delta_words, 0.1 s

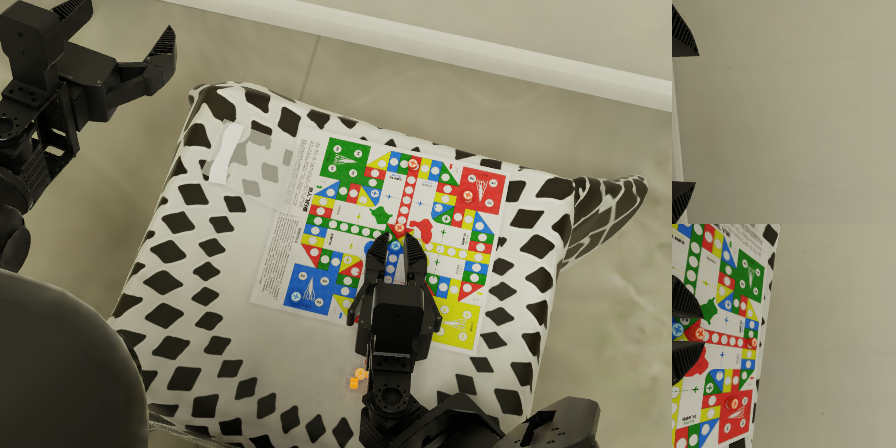R 71 946 338, 7 36 93, 100 0 -7, 19. L -219 784 554, 37 27 89, 92 0 -39, 94. Camera 967, 0 93 36, 100 0 0

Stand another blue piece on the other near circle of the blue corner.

R up 5 tipaway 0 open 7
